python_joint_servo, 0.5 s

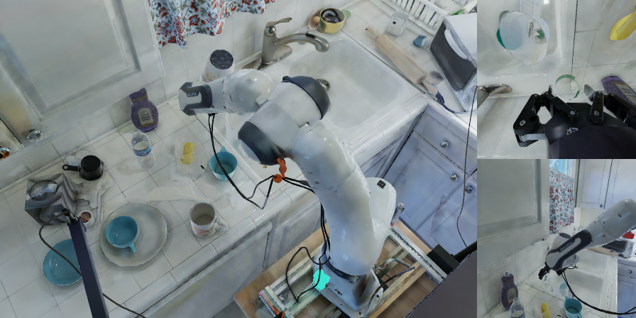R joints 25 36 -27 -106 36 162 -19, 733 -29 315, 41 -4 -91, 11 99 1, 78. Camera -115 473 1461, 42 -33 -85, -61 -79 0
arm.servo_j([0.432, 0.634, -0.468, -1.859, 0.635, 2.836, -0.337])
arm.gripper.move(0.078)

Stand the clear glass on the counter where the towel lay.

arm.servo_j([0.574, 0.412, -0.663, -2.004, 0.422, 2.434, -0.150])
